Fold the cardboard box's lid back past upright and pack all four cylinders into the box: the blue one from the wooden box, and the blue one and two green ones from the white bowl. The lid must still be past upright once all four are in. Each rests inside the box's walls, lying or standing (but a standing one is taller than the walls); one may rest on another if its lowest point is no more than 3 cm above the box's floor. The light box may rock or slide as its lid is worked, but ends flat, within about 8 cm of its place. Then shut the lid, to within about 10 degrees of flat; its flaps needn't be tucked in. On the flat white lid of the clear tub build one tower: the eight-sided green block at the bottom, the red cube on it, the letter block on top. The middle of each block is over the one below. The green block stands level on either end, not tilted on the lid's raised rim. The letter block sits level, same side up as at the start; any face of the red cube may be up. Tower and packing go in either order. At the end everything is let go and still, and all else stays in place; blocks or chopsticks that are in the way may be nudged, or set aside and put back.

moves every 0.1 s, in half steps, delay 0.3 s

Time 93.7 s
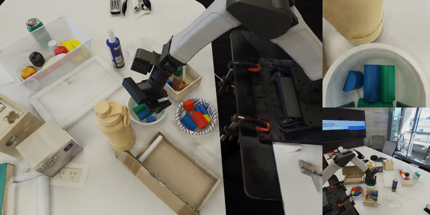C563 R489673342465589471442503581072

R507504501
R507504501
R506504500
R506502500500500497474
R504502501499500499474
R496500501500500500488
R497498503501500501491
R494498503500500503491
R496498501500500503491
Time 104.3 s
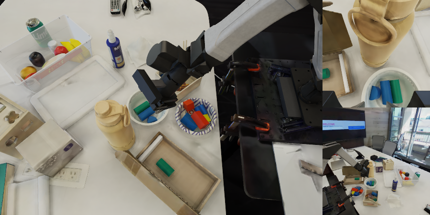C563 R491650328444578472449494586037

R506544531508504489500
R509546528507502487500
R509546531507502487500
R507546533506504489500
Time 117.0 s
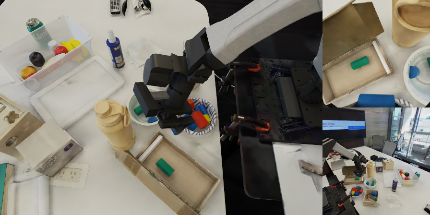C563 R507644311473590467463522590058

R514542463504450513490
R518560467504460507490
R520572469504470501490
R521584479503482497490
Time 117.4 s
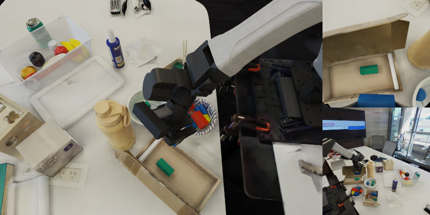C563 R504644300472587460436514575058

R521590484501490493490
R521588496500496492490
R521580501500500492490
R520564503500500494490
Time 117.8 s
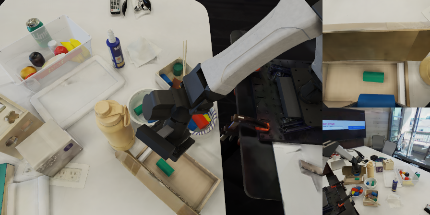C563 R503654294475586456424510564058

R520542503
R520536503
R520534503
R521536504500500494490
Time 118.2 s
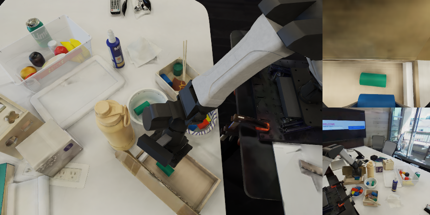C563 R503665293477587456424512563058

R521536504500500492490
R518532504500500494490
R514528503
R507522501
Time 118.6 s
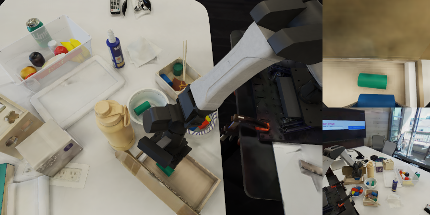C563 R504669293478587456424512563058

R510522501
R511518503
R511512503
R510506501
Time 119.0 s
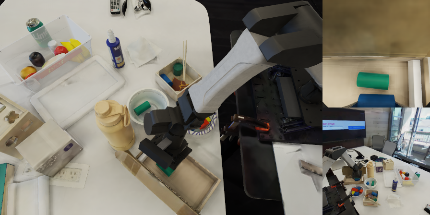C563 R504673293478587456424513563058

R508506503
R508506503
R511506503
R511506503
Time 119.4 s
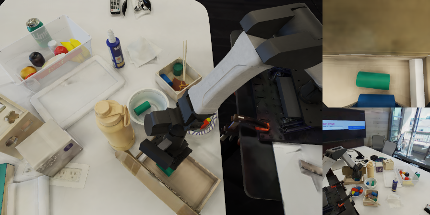C563 R505674293479587456424513563058

R511506503
R507504501
R504502501
hold
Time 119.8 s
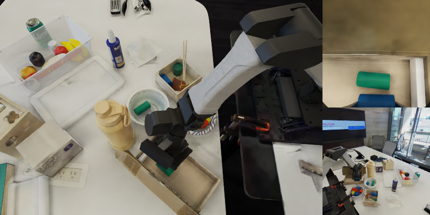C563 R505674293479587456424513563058

hold
hold
R500500500499502499514
R500500500499502499513
R499500501500500500510
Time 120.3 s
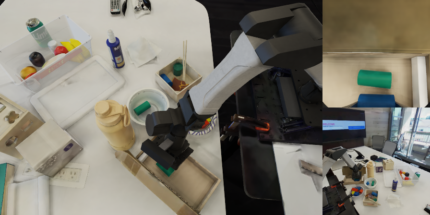C563 R506675293479587456424514563058

hold
hold
hold
hold
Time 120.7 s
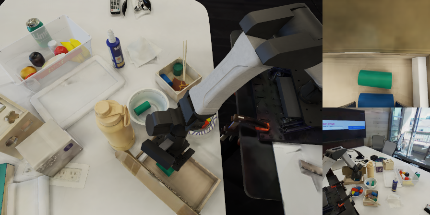C563 R506675293479587456424514563068

R490466499499500504500
R480430497499500510500
R487416499499500507500
R484404499499500507500
R489412500499500507500
R493428501499500504500
R489400506503508511500
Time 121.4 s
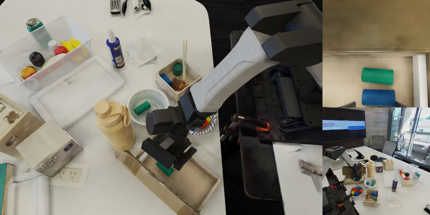C563 R507672293481588456424515563069

R483366509506516520500
R475376537507522527500
R472410565509526528500
R486456582510526518500
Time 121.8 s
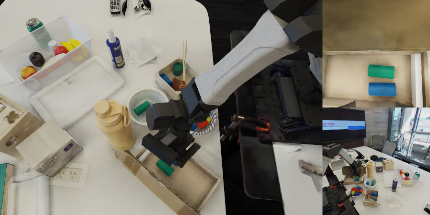C563 R509662294482589457425516564069

R493490600511526511475
R488496600511524514475
R479490598510520518488
R482480567509512514509
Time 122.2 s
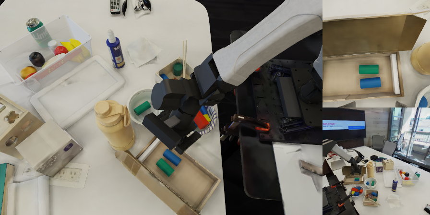C563 R506650302468587462430506572062

R473480564510510516500
R462484569510512518500
R456492584511514520500
R473496569510512513500
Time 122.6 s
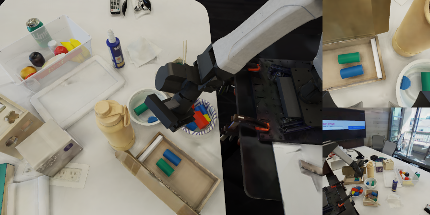C563 R506653316461587469439501579043

R473508564510510507500
R465518561510510507500
R452520568510512510500
R449504560509512511500
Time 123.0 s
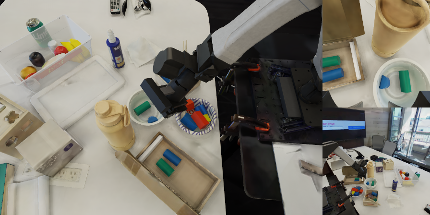C563 R499652326451583474445494583043

R442490553510510513500
R442486544509508514500
R444488543509508514500
R455492543509508511500
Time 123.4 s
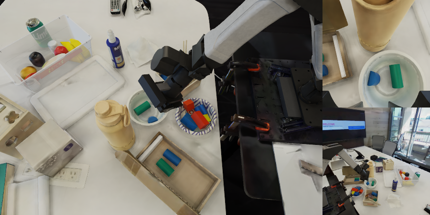C563 R497657333450584478449492586043

R459492538509508508500
R463488534509506508500
R463486531507506510500
R463486531507506510500
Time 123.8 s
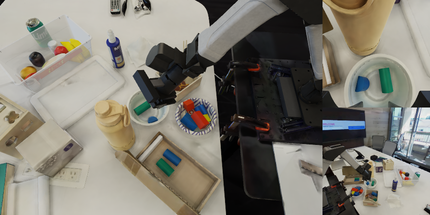C563 R492658337446582481452489587043

R463486531507506510500
R465488533506506508500
R469486528506504508500
R473484524507504507500
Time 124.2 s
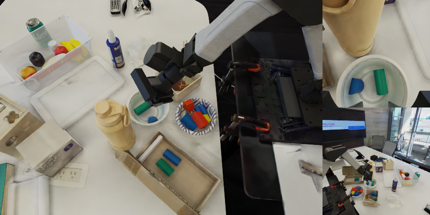C563 R490659340444581483454487588043

R476482518506502506500
R475482517506502506500
R476482516506502506500
R480486517506502506500
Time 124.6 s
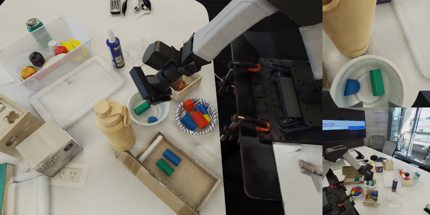C563 R489659341444581484455486588043

R487490513
R493494510
R494496506
R496498504
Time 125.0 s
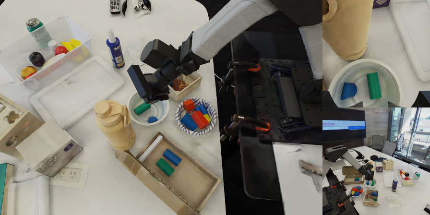C563 R486658342442580485456484588043

hold
hold
hold
hold
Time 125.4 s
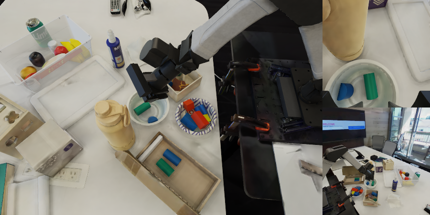C563 R485657343441580486456483588043

R482518493494498509500
R463538486490496518500
R460552480487496521500
R473554473486494517500
R486538475486496511500
R489526475486496509500
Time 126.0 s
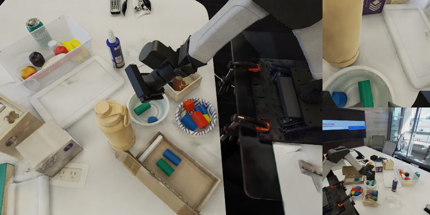C563 R480660344434574486458479588043

R489522475484496510500
R497524477487496504500
R508526480489496497500
R511520483490498496500
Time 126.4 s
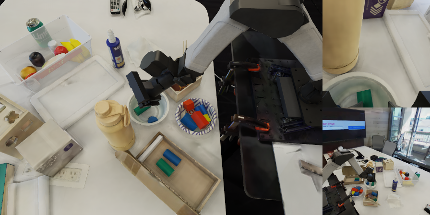C563 R476666342428568483458478588043

R510518487493500496500
R514520489493500496500
R511518489493500496500
R511516489493500496500
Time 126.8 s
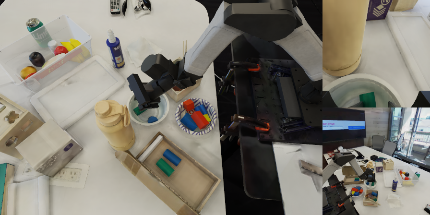C563 R476669341428567480457480588043

R511516489493500496500
R510512490494500497500
R507506490494500497500
R504504490
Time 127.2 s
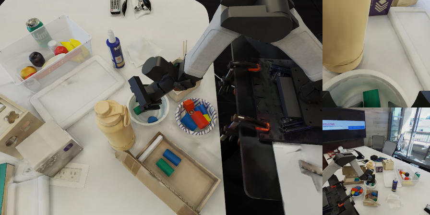C563 R478672340429568480456481588043

R504502490
R504502490
R504502490
R504502490
R504502493
R504502493
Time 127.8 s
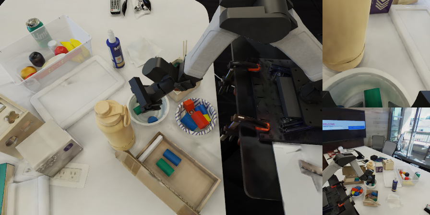C563 R478673340430568479456482588043

R503502494
R504502496
R503502497
R504502499
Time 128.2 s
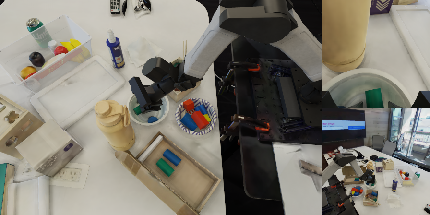C563 R478673340430568478456483588043

R504502499
R503502500
hold
R503502500
hold
R503502500
R503502500
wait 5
R503502500500500500472
R503502500500500500472
R503502500500500500486
R503502500500500500491
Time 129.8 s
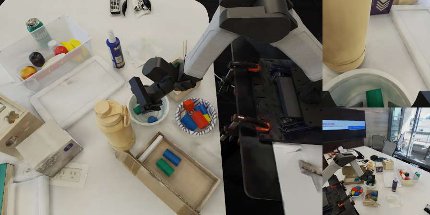C563 R478673340430568478456484589043

R503502500500500500491
R503502500500500500491
R489460503500500506490
R475418503501500510490
R476390502501500510490
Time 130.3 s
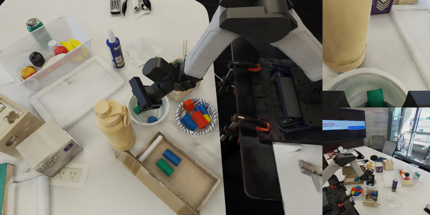C563 R478673339430568478456484588026

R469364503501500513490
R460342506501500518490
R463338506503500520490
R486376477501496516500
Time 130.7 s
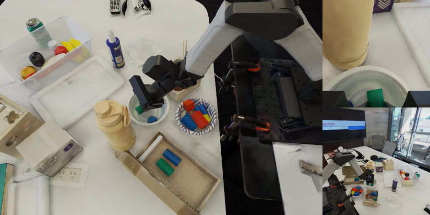C563 R480669339433571478456486589026

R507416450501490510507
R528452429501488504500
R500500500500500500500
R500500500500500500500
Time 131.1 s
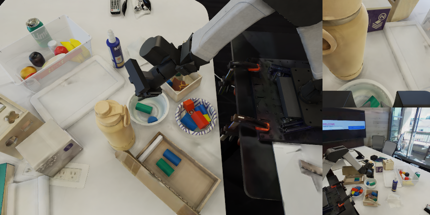C563 R478652339429567478456483588015

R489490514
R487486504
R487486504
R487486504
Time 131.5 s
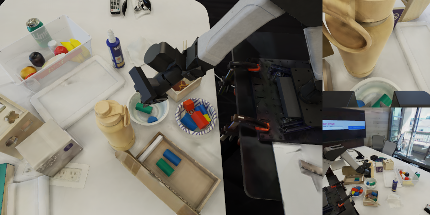C563 R482653333433569474452485586014

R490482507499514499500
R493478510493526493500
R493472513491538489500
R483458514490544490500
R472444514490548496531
